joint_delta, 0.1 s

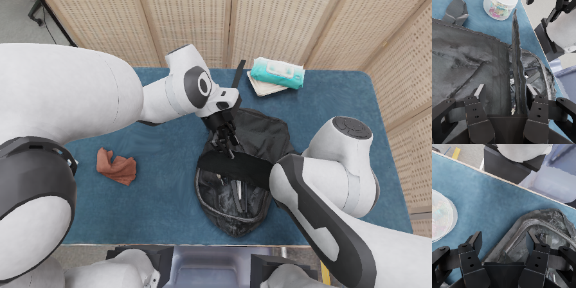R joints -1 -27 7 -168 10 125 109, 250 -211 149, -27 6 -96, -39 91 17, 60. L joints 12 15 -34 -128 -34 120 54, 396 -32 153, -44 -48 -76, -90 23 38, 52. Camera 135 1 841, 36 2 -93, 9 -100 1

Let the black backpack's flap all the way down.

R466490455514450477414500 L502428480443480539547499
